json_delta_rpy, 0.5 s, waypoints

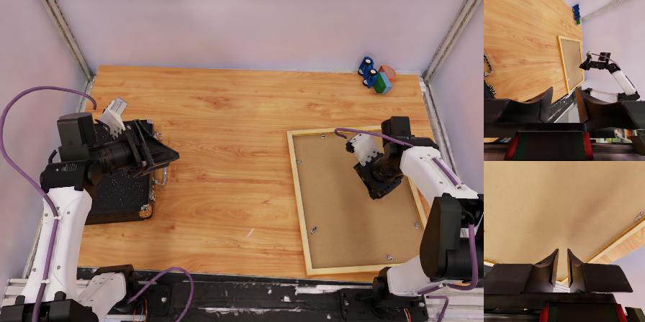R 273 -315 60, 23 12 -97, 62 -79 5, 20. L 256 197 253, 59 -68 -43, -14 -61 78, 51. Camera -171 12 950, 51 3 -86, 2 -100 -2

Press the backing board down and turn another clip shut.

{"right": {"position": {"x": -51.3, "y": -72.6, "z": -3.6}, "rotation": {"roll": 0.6, "pitch": -0.5, "yaw": -25.8}}, "left": {"position": {"x": -0.2, "y": -0.2, "z": -0.1}, "rotation": {"roll": -0.2, "pitch": 0.1, "yaw": 0.0}}}
